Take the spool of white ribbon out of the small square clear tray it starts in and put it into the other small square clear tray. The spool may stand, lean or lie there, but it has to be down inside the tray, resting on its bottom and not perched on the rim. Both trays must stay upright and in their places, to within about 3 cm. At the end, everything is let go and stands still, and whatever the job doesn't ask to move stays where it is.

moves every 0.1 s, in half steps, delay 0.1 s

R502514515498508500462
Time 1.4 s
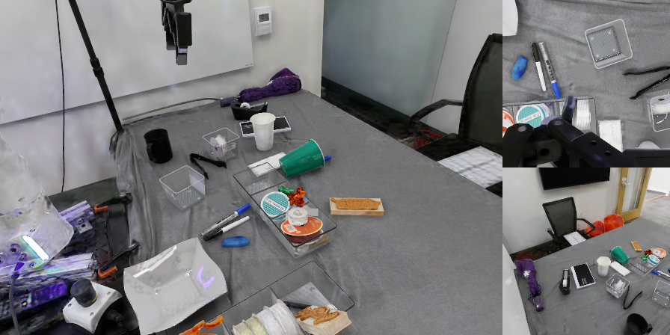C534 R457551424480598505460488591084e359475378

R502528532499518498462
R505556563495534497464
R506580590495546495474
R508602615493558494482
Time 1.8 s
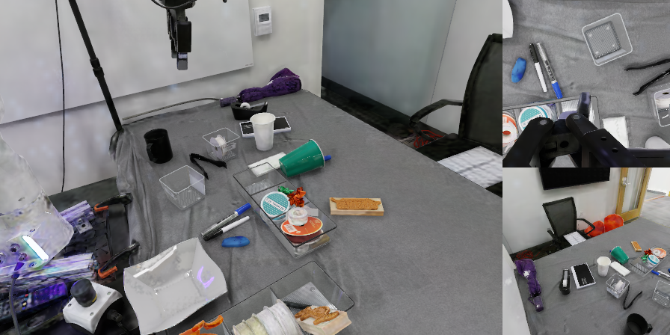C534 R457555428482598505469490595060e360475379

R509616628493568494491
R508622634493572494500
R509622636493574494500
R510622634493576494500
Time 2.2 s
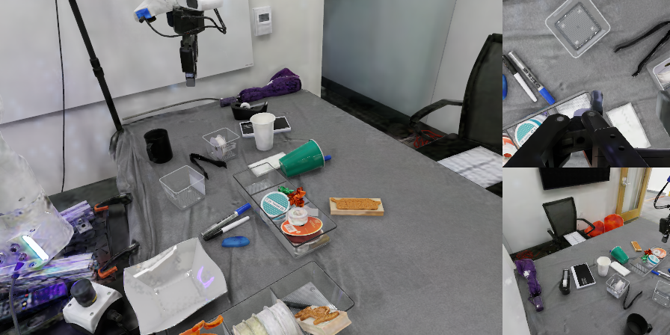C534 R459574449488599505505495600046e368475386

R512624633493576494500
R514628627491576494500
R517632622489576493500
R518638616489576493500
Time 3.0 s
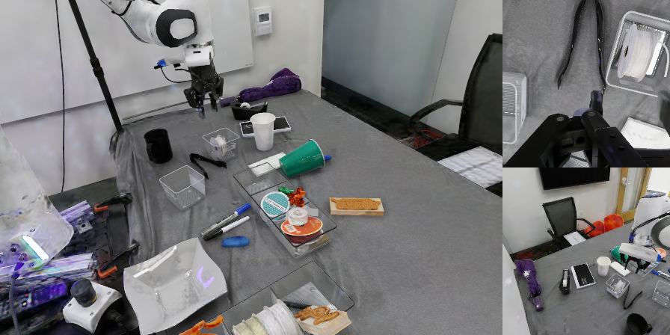C534 R459611480497600502570500572046e391483405

R525592549495532495500
R526554529497518495500
R523524516497510495500
R520504509497504495500
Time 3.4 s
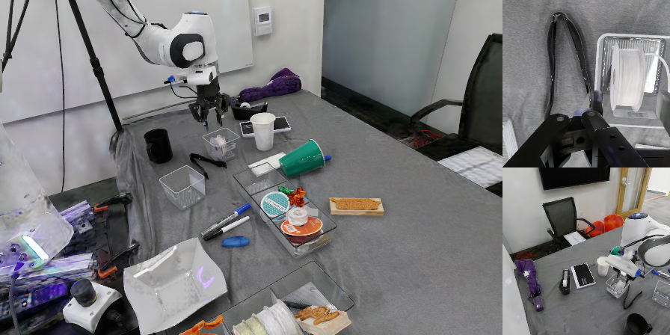C534 R460626487498600501580501560046e400491413

R517494506497502495500
R513494505
R510496502
R506498501
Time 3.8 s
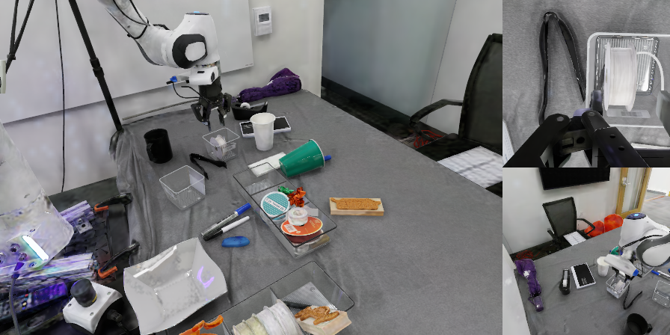C534 R462626488499600501581500559046e400491414

hold
hold
hold
hold
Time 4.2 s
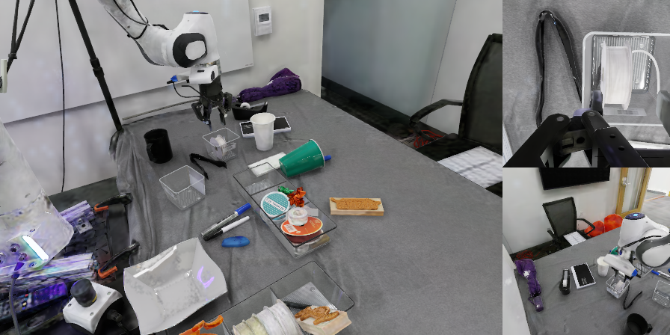C534 R462626489500600500581500558046e400492415

hold
hold
hold
hold
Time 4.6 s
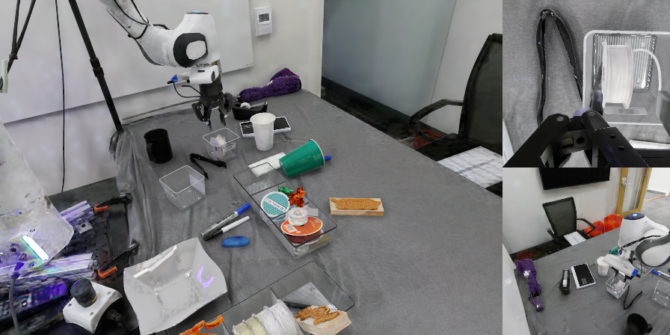C534 R463626488500600499581501558046e400492415

R499516496
R500532492502498500500
R502532492
R503538497
R504536501
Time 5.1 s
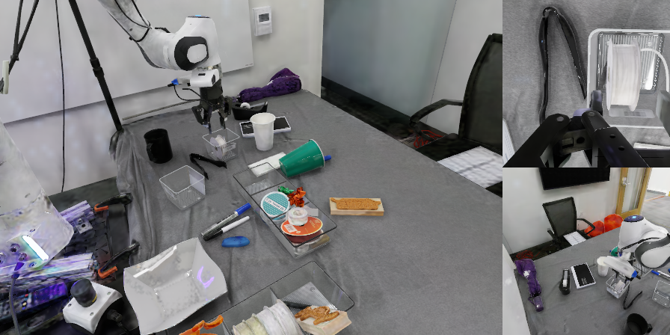C534 R462629487499600498581502558046e401493416

R505534503
R505530503505498497500
R505526505505498497500
R505522505505498497500
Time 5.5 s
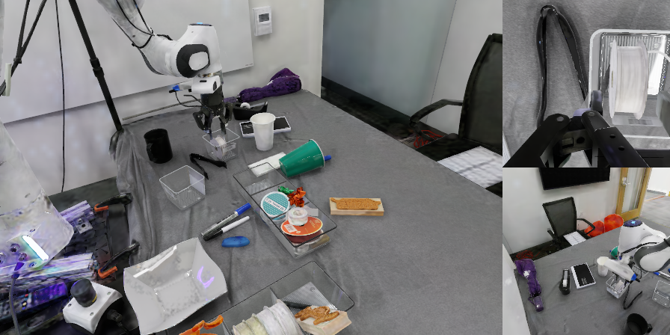C534 R462634486498600498581503558046e403495417

R504520507505498497500
R504520509505498497500
R506518510505498495500
R506514510505498495500
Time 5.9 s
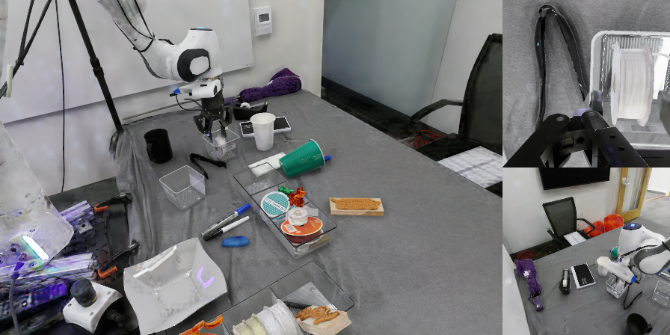C534 R462636486498600498581503559046e404496418

R506508508
R506504508
R505502505
R505502505
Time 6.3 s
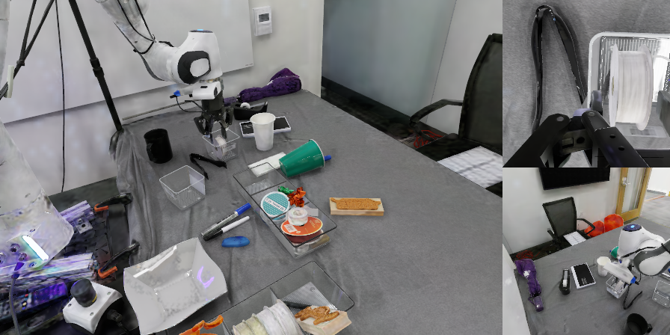C534 R462637487499600498581502559046e405497418

R505502505
R503504505
R500502502
hold
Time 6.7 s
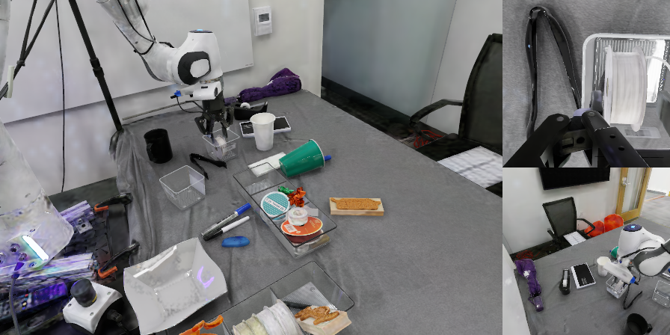C534 R463638488500600500581500559046e405497419

R497500497
R497500495
R497498495
R499498496
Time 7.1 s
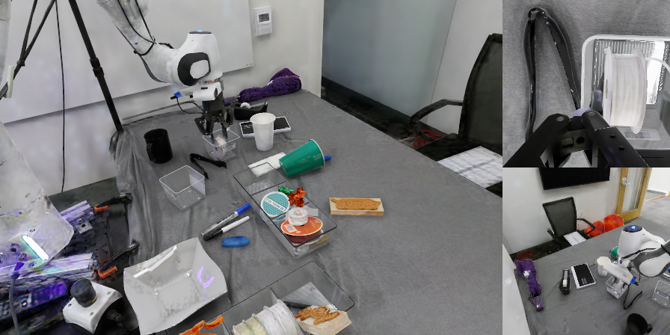C534 R463638488500600500581500559046e405497419

R499496498
R499496498
R499496498
R499496498500500500460
R498496500500500500460
R499496498500500500460
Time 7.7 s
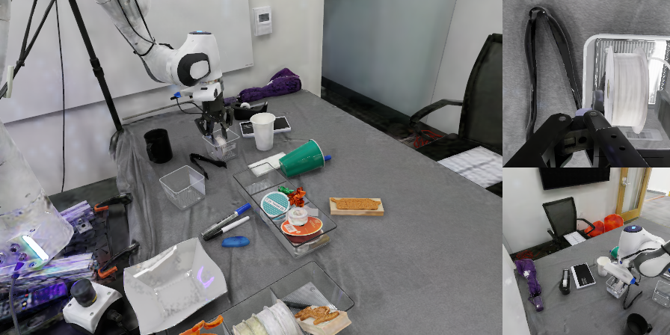C534 R463638488500600500581500559039e405497419

R497496497500500500465
R496478501500500500473
R493462504500500500473
R493430504500500500473
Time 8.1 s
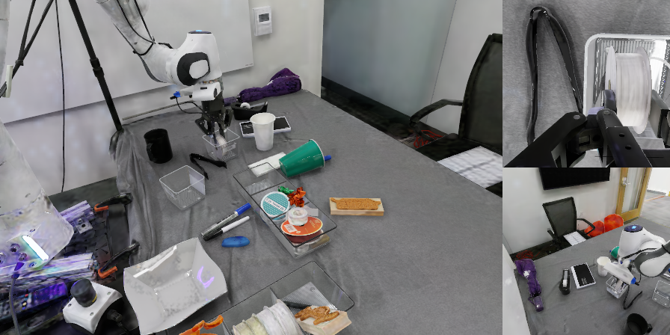C534 R463637488501600500581499559027e404496418

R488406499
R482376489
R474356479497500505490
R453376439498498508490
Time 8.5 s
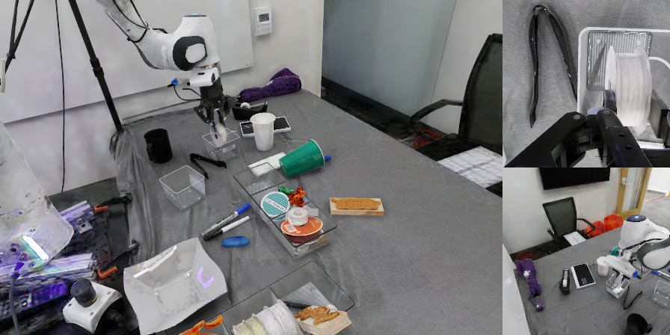C534 R464622488503600500580497559027e397490413

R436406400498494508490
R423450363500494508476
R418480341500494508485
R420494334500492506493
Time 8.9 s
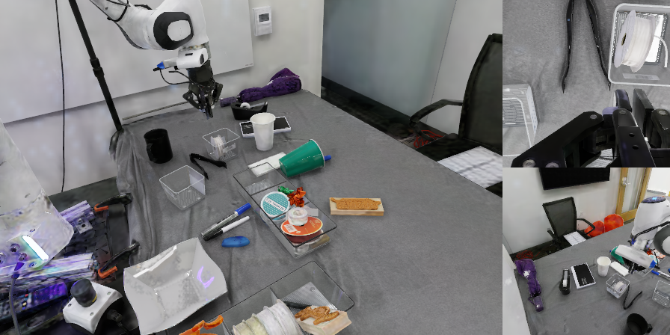C534 R458611475502600499579499562004e388482404

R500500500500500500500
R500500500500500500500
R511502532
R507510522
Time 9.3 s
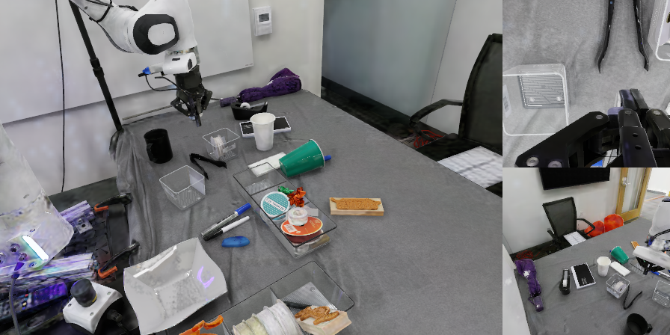C534 R453609463502600498577500563000e380478396

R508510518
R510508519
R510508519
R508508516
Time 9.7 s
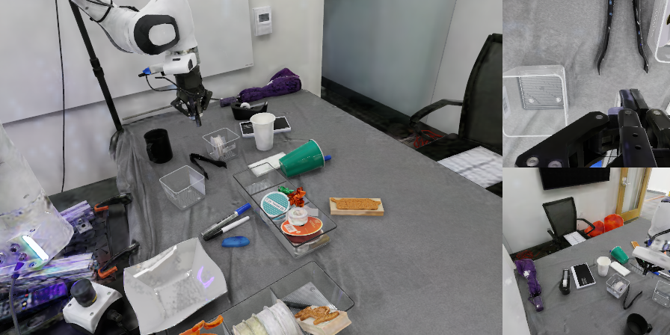C534 R453610464501600498577500564000e381478397

R507506512
R505504505
R504500499
R501498494
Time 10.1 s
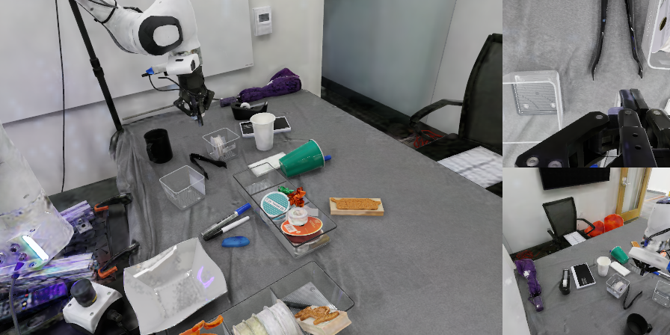C534 R454611467501600498578500563000e383479399

R500496494
R496496493
R495496495
R495496497
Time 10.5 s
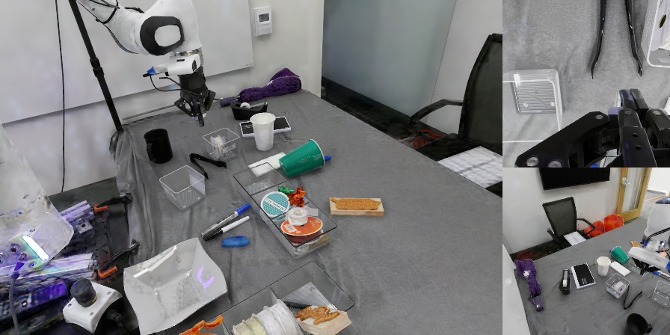C534 R454611466501600498578501563000e383479399

R497494497
R499494498
R499494498
R499496498
R499496498
hold
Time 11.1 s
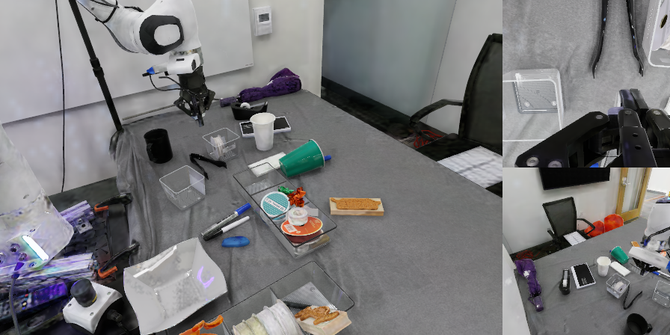C534 R454611466500600498578501563000e383479399

hold
hold
hold
R499502498
R503506513500504500540
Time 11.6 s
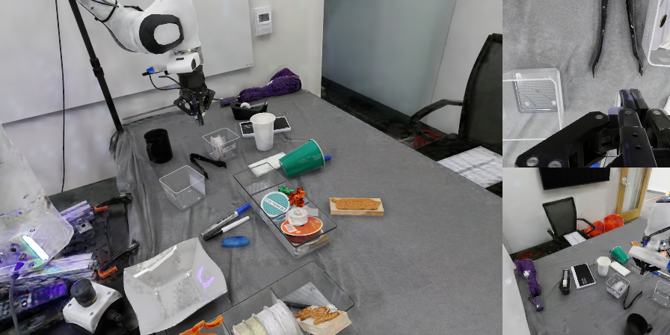C534 R454610466501600498578501563000e383479399

R508510527500506500540
R519518556502512500540
R529526583501518502535
R540544605501522502527
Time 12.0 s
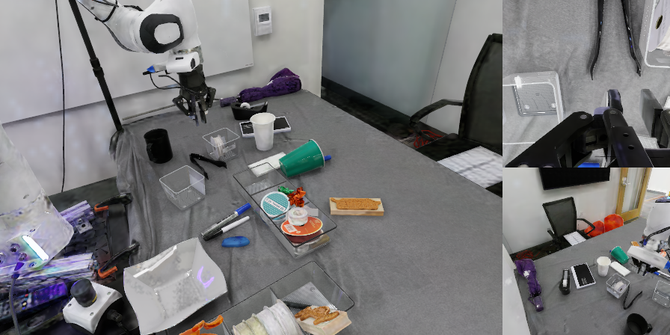C534 R454610468501600498580500560023e384480400

R543560616501524504519
R543580610501524504511
R539594600499524504500
R534592577499518504500
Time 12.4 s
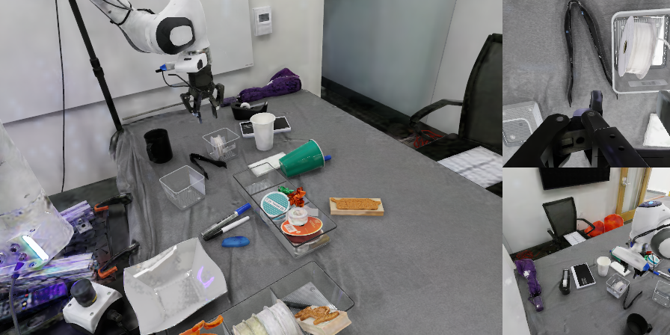C534 R458617483500600499587501549046e393486408

R531584559500512502500
R527560542500508500500
R525538531
R521522524
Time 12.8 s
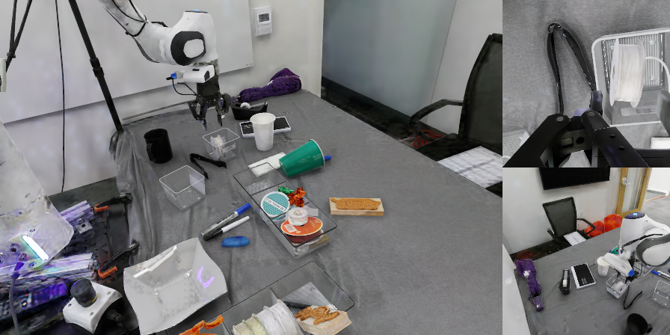C534 R460626488497600498589504545046e399491414

R518516519
R515514516
R513516516
R511516513
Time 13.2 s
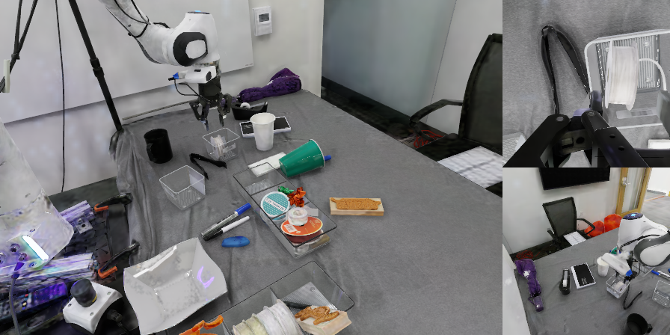C534 R461626489498600498590503544046e400492416

R508514510
R507508506
R503502503
hold
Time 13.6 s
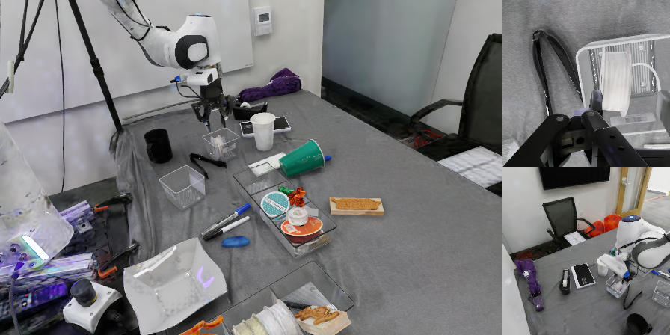C534 R462628490499600499590502544046e401494417

R500496498
R499496498
R499498498
R497498497
R497498497
R497498497
R497498497
R497498497
R495502486502502499500
R491506477
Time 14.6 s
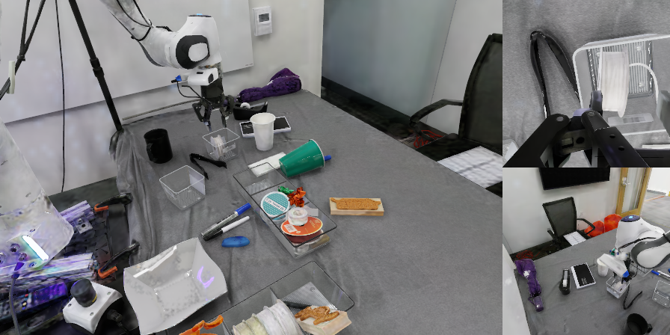C534 R462628491499600499590502544046e401494417

R491514477
R491520479
R493524486
R496526491
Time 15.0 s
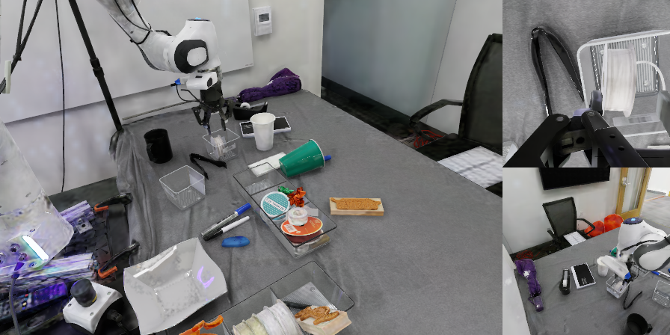C534 R462630489499600499590501543046e401494417

R500528494
R501530496
R502530499
R502530500
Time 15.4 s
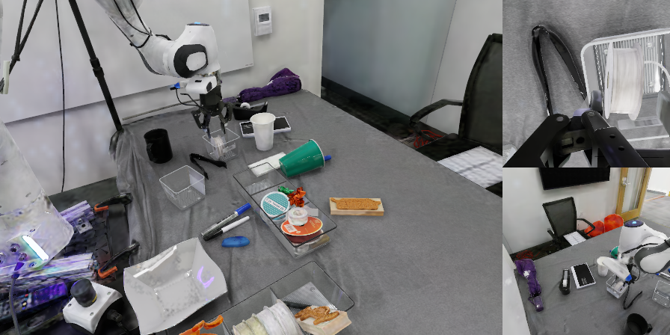C534 R461633488499600500590501543046e402494418

R503530503
R503526503
R503520503
R505514503
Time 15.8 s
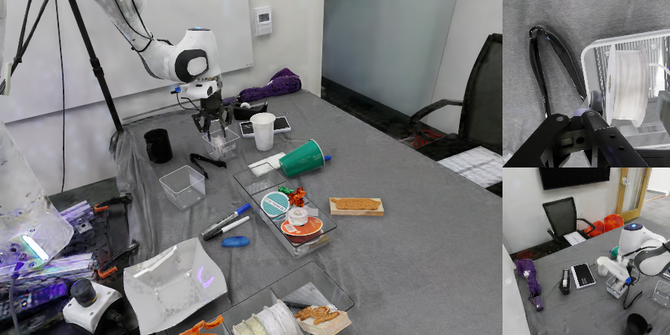C534 R461636488499600500590501543046e403496419

R505510503
R505508503
R503508505
R503506505
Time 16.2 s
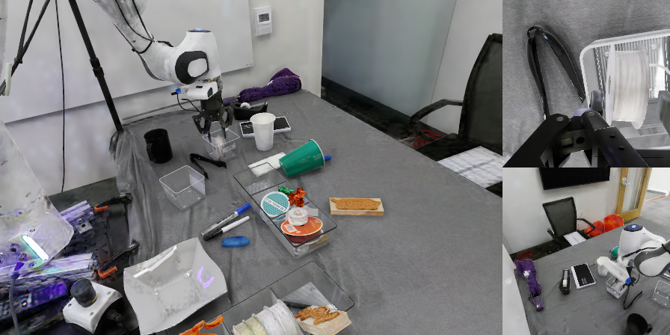C534 R461637488499600500590501543046e403496419

R501506502
R501504502
hold
hold
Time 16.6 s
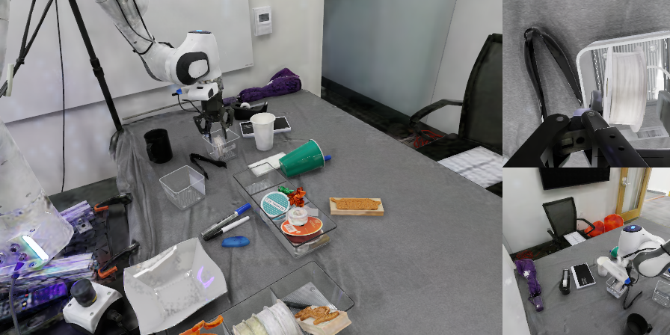C534 R462638488499600500590501543046e404497419

hold
hold
hold
R498498500500502498460
R498498500500502498460
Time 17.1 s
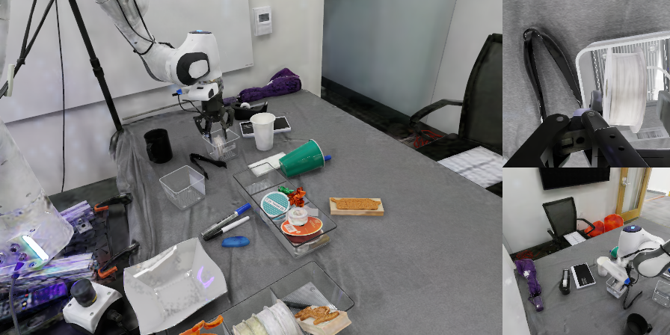C534 R462638488499600500590501543044e404497420

R497500497500500498460
R495500497500500500465
R495500495500500500473
R495500495500500500473
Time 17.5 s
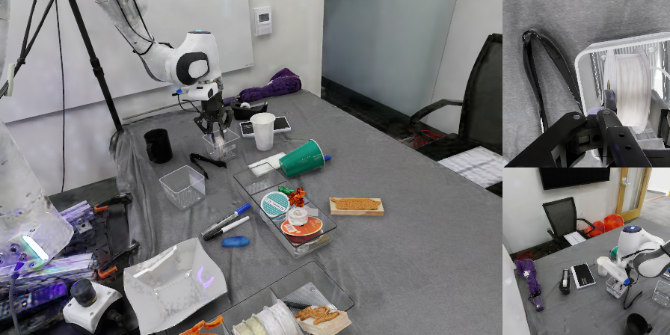C534 R462638489500600500590500543027e404497420

R495484495500500500473
R496468493
R496438493
R496410493
R492378490
R487356486
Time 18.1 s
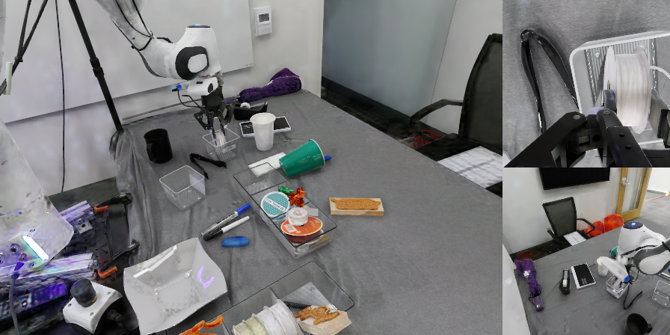C534 R463632489501600500590498543027e402494418

R468364453499494504490
R451382422500488506490
R432422384500482506490
R421454354500480508490
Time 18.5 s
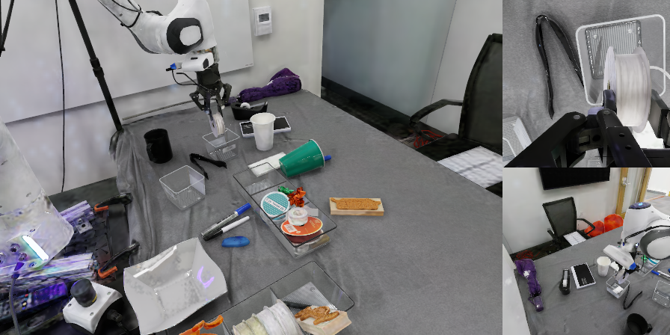C534 R463614485503600500589497545027e393486410

R417476339500480508490
R415486337502478507490
R418488341505478503490
R419488346506478501490
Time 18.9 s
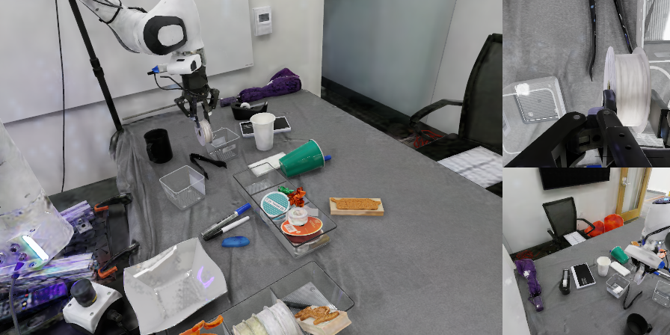C534 R454612465500600498585501553027e383479399

R420488350506478500490
R421488354506478500490
R430492369506480500490
R436496383506482500490
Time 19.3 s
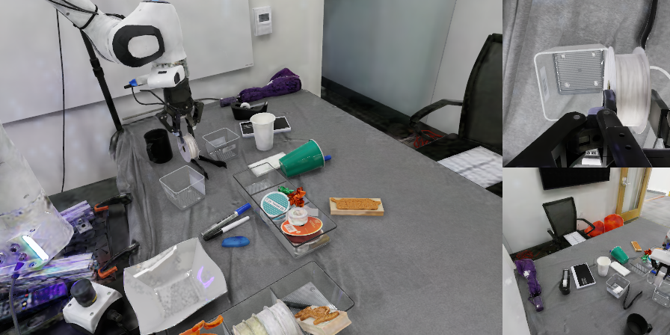C534 R445612444500600497579502562027e371475388

R450506411506486500490
R461516435506488500490
R473512460506492500490
R484506475504494499490
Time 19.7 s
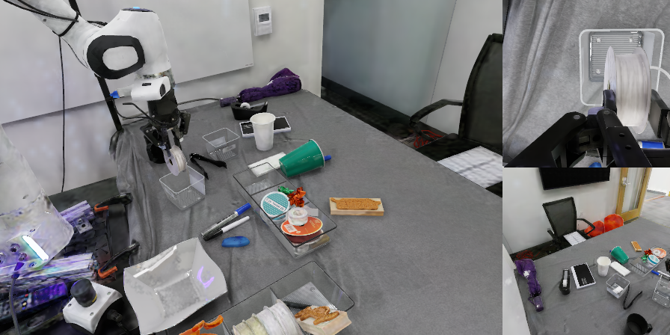C534 R439614431499600498575502566027e363475381

R491500485504496499490
R494496490
R496494491
R496494491
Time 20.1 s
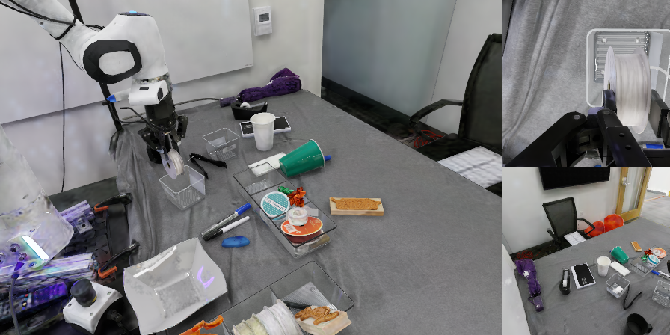C534 R438615430500600499574501567027e363475380

R496494491
R495496495
R494496499
R496498501
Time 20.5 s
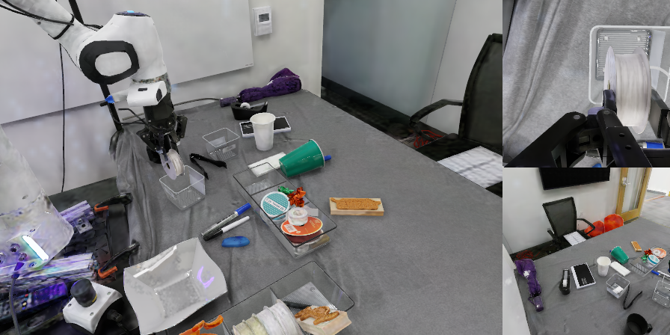C534 R438614429500600500574500568027e361475379

hold
hold
hold
hold
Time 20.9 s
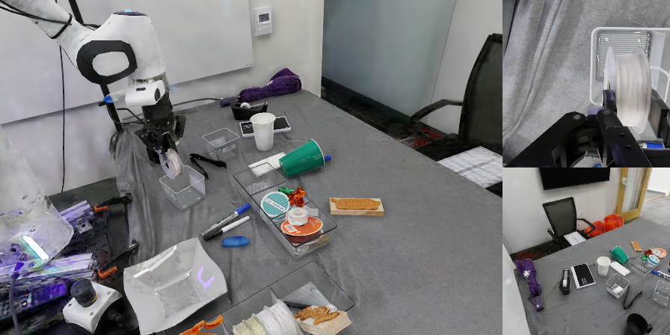C534 R437614429500600500573500568027e360475379

hold
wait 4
R507520506
R510536509
R510556509
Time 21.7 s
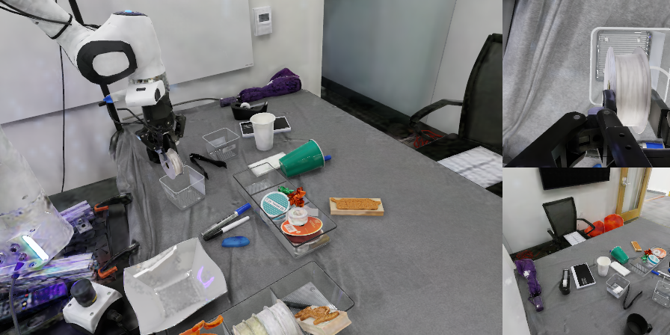C534 R438614429500600501573499568027e361475380

R507572506
R505584503
R503590503
R503586503
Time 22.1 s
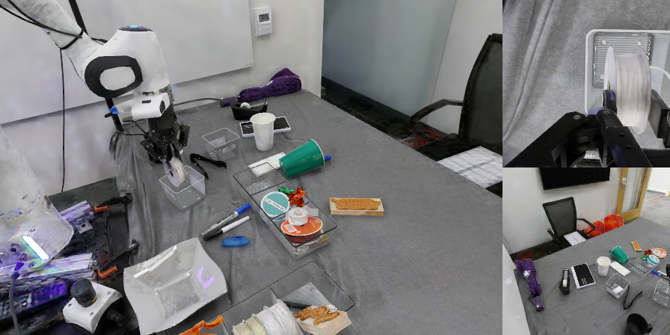C534 R438623430501600501573499568027e369475385

R503582503
R503570503
R505558503
R505542503
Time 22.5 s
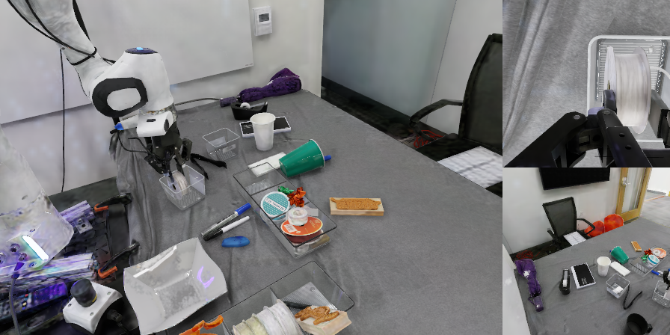C534 R438634429500600501573500568027e380477392

R507530504
R507518504
R507510504
R507506504
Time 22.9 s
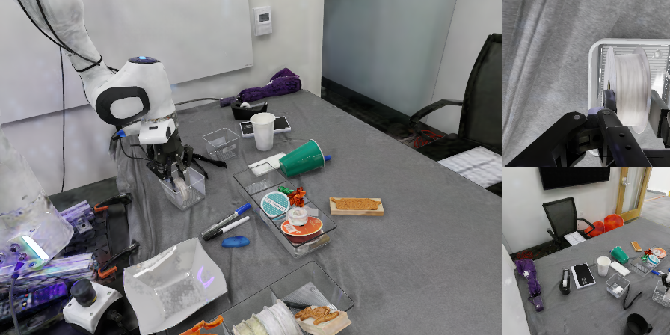C534 R438638429499600501573500568027e385479395

R507506504
R505506503
R503506503
R502506500
